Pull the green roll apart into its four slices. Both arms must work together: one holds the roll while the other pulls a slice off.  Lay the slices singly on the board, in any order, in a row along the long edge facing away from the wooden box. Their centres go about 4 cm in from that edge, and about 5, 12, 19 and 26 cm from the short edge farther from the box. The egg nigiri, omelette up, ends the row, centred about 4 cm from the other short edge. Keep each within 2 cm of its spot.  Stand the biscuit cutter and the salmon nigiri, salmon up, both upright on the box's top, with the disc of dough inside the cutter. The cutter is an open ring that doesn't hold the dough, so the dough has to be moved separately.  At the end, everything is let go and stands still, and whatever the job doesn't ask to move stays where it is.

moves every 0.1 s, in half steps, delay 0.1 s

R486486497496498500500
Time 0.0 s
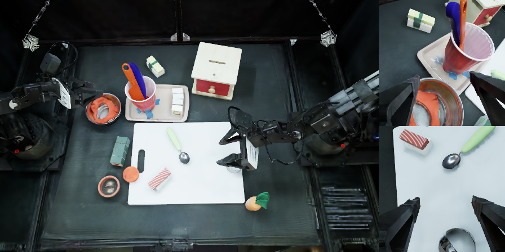C565 R525688314423563495514525596061 L433676368572546551568466435060

R474470495492496500500
R444466491488494493500
R423466484487490487500
R419474484489490485500
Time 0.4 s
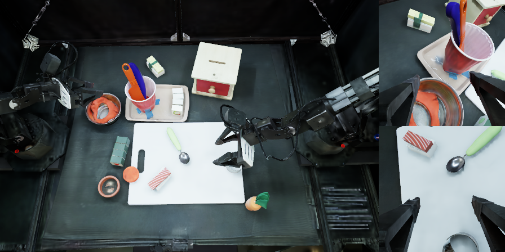C565 R519686313428568489511528595061 L433676368572546551568466435060

R417482484491488482500
R415484482495486480500
R419484484497486482500
R419484486501482482500
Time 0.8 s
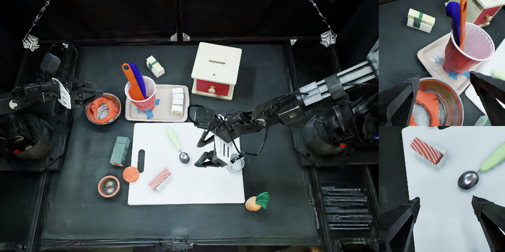C565 R507685311439577481509530595061 L433676368572546551568465435060

R415484484501482480500
R422482488503486484500
R420482488505486484500
R415482486507484484500
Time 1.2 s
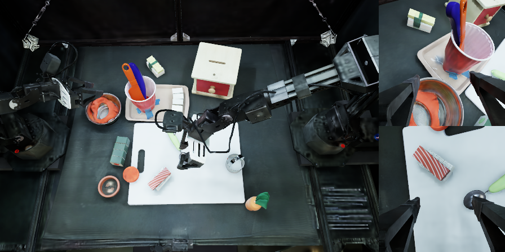C565 R495686309453585477503527596061 L433676368572546551568465435060

R423482486507486486500
R420482488511488486500
R416482488515488487500
R419482484515488489500
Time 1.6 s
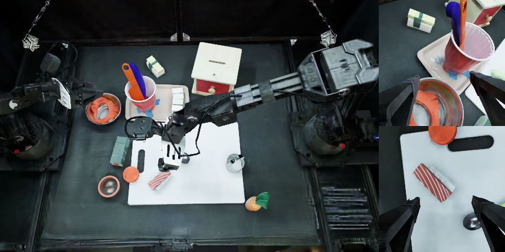C565 R482688309466592480498520598061 L433676368572546551568465435060

R419484480516490491500
R417484476518490493500
R417486474518492495500
R427498477520496497500
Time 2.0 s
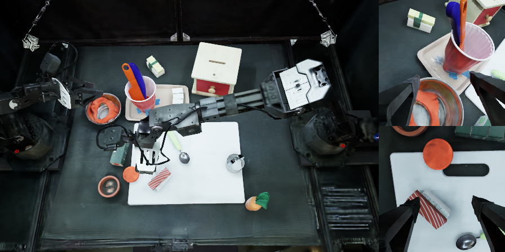C565 R469692308477597490495509599061 L433676368572546551568465435060

R439508481520500499500
R449506480518502501500
R459494480514502503500
R475490485506500506500
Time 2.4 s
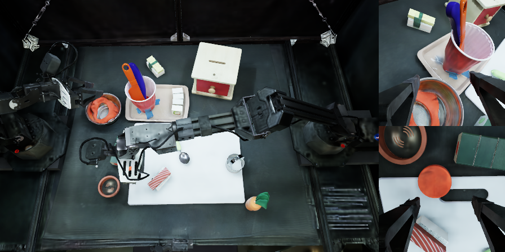C565 R460700307482598502495497600061 L433676368572546551568465435060

R487486487500500508500
R488484489498500510500
R490482490498500508500
R492480490498500508500
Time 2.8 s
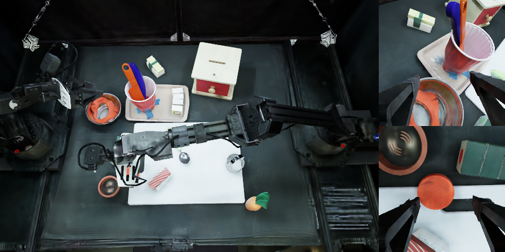C565 R460704307482598503495496600061 L433676368572546551568465435060

R492480490498500508500
R492482490498500508500
R493476488498500508500
R492472490498500506500
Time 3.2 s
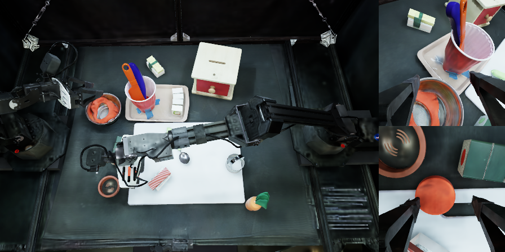C565 R460708307482598503495496600061 L433676368572546551568465435060

R492468490498502506500
R492466490498502508500
R491466488498500508500
R493466488498500508500
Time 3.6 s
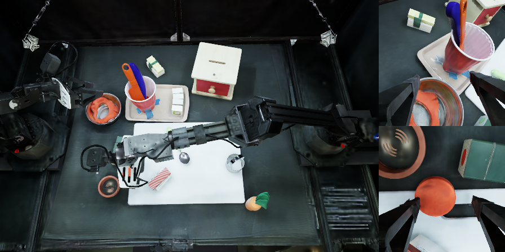C565 R460708307482598503495496600061 L433676368572546551568465435060

R492464490498500508500
R492466490498500506500
R494468492
R494472494
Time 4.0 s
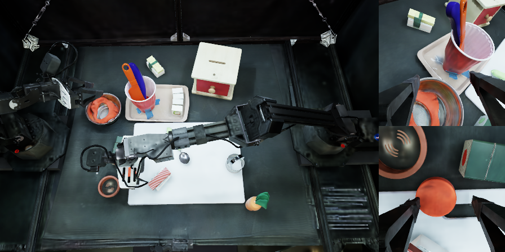C565 R460707307481598503495496600061 L433676368572546551568465435060

R494476494
R494480496
R498490498
R498494500
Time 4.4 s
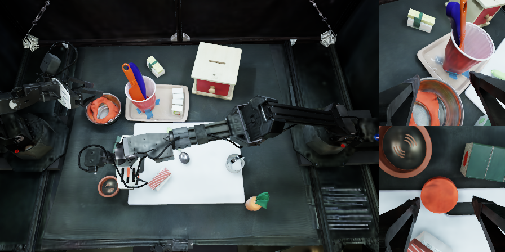C565 R459704306479598503495496600061 L433676368572546551568465435060

hold
hold
R500504502
R500506502
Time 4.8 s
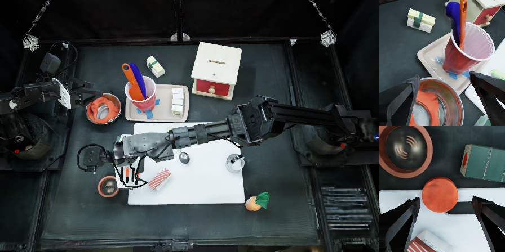C565 R459703305479598502495497600061 L433676368572546551568465435060

R500504502
R502504502
R500506502
R500504502
R502506502
R500504502
R502506494
R505512488
R505510488
R504510490
R506510494
R504508496
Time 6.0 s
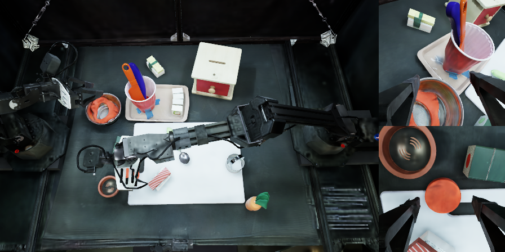C565 R458703304478598502495497600061 L433676368572546551568465435060

R504508498
R504508496
R504522496
R504534498
R504544500
R504546500
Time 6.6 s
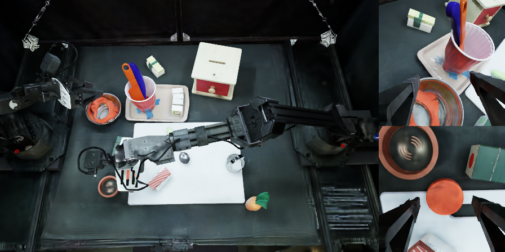C565 R458706304478597502495497600061 L433676368572546551568465435060

R504534500
R504524500
R504518502
R504516500
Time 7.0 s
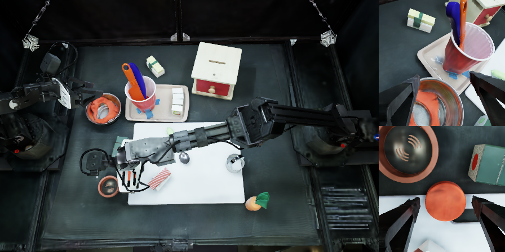C565 R458708304478597502495497600061 L433676368572546551568465435060

R504516500
R504514502
R502508500
R502506500
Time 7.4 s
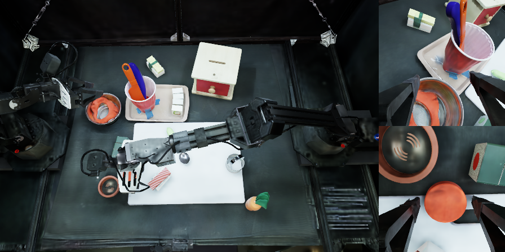C565 R459710304478598502495497600061 L433676368572546551568465435060

R502504500500500500479
R502502500500500500479
R500498502500500500488
R500498506
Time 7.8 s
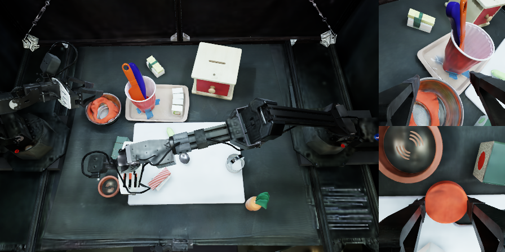C565 R459711303478598502495497600043 L433676368572546551568465435060

R500500506
R500500504
R500478504
R500456504
R517426521500508502500
R532400540500512506500
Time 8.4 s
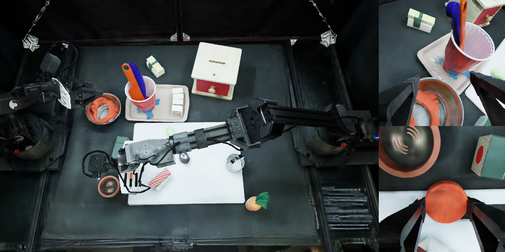C565 R462709304482598503496496600043 L433676368572546551568465435060

R537400556500514508500
R539418562498514508500
R543442562498514504500
R526458541498510504500
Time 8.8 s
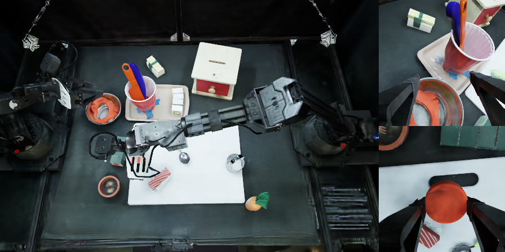C565 R470696314481598505504496600043 L433676368572546551568465435060

R526460537500508506500
R536464546500510506500
R541456556498512506500
R526466545498510504500
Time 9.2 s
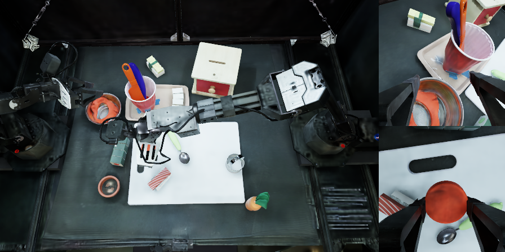C565 R476692321481598506509496600043 L433676368572546551568465435060

R528470547500510504500
R536472550500510504500
R543466558500510504500
R528470543500508504500
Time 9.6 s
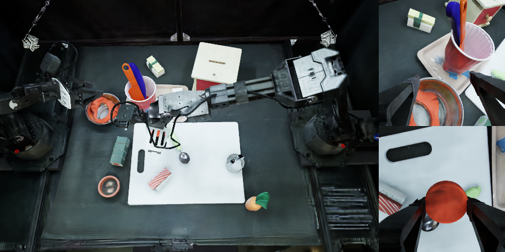C565 R483689330481598507515496599043 L433676368572546551568465435060

R528476545500508504500
R536476552500510504500
R543472560500510504500
R528476547500508504500
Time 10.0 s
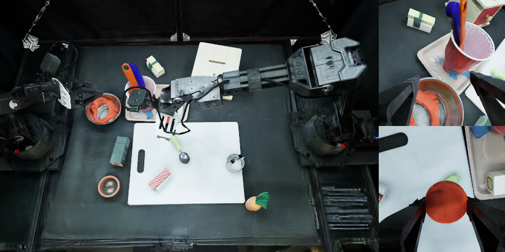C565 R489685339481598508521496598043 L433676368572546551568465435060

R530480545500508504500
R538480548498508502500
R543474556498508502500
R530480545500508502500
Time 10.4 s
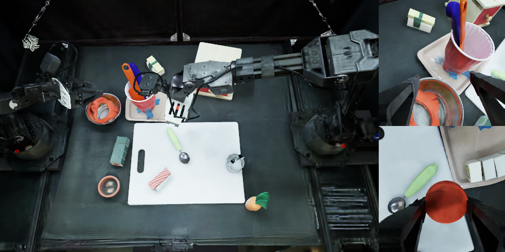C565 R496682348481598509526496597043 L433676368572546551568465435060

R532482546500508502500
R538482548500508502500
R543478558500510502500
R530484547500508502500
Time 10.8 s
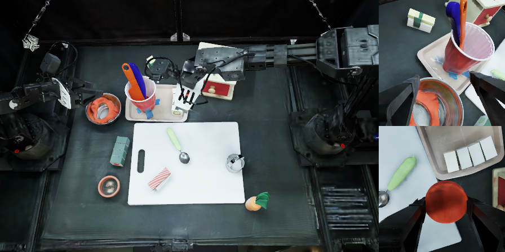C565 R503679356482598510531496595043 L433676368572546551568465435060

R532488546500508502500
R538486548500508502500
R543480558500510502500
R532486546500510502500
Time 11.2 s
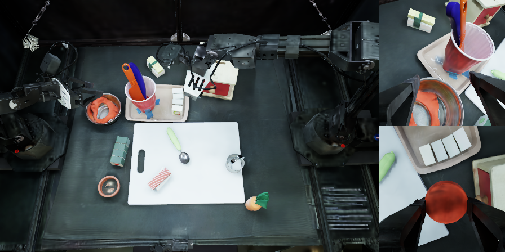C565 R509676365482598511536496593043 L433676368572546551568465435060

R532492544498508500500
R538492548498508500500
R547490562498510500500
R534494548500510500500
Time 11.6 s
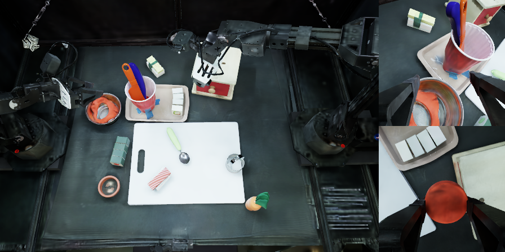C565 R516674374482598512541496591043 L433676368572546551568465435060

R532502544500508500500
R534510544500508500500
R536512550500508502500
R532510548500508502500
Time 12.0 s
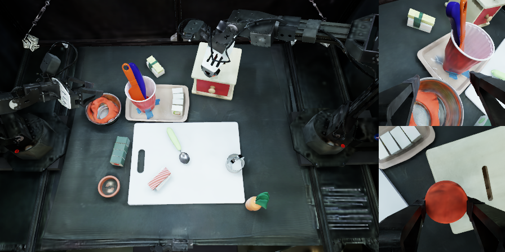C565 R523675382483598513546496589043 L433676368572546551568465435060

R519518529498506502500
R509526514
R502528504
R500528504500502500500
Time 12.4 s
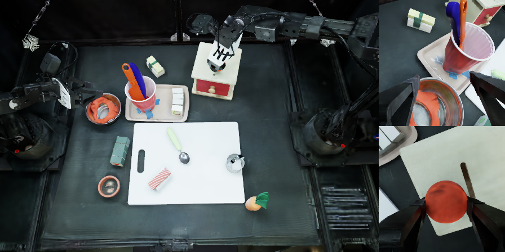C565 R525678386482598513548497588043 L433676368572546551568465435060

R500528504
R502528504
R502530506
R502530506
